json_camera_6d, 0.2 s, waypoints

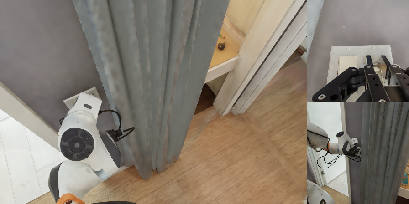R -260 31 773, -30 -19 94, -90 40 -20, 18. Camera 1857, 0 -47 -88
{"arm": {"position": [-0.260, 0.031, 0.773], "rotation": [0.332, 0.898, 0.290, -0.895, 0.396, -0.203], "gripper": 0.018}}

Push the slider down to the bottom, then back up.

{"arm": {"position": [-0.260, 0.017, 0.748], "rotation": [0.326, 0.899, 0.292, -0.896, 0.393, -0.209], "gripper": 0.000}}
